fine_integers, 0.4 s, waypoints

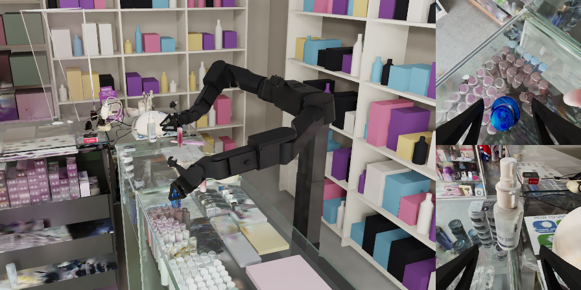R 532 -386 72, 95 -8 -31, -8 -100 0, 73. L 655 332 48, 47 -47 -75, -71 -71 1, 57. Camera 987 1688 742, -32 -88 -34, -94 34 0
53225,-38615,7208,25041,-992,18086,7265,65521,33189,4755,24959,-10334,9464,5663

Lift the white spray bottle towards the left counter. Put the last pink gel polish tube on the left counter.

53221,-38614,7196,25025,-977,18084,7230,64924,28675,14205,24783,-10590,9525,5798
